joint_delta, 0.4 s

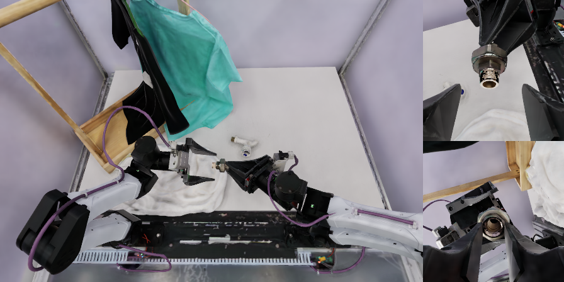R joints 64 49 17 19 21 104, 168 -24 205, 72 66 -20, -27 0 -96, 27. L joints -28 69 20 48 66 14, 176 38 192, -7 -100 -1, -97 7 -23, 72. Camera -110 13 856, 49 3 -87, 1 -100 -3

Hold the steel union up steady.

R499502499499498498473 L452530514559453482500
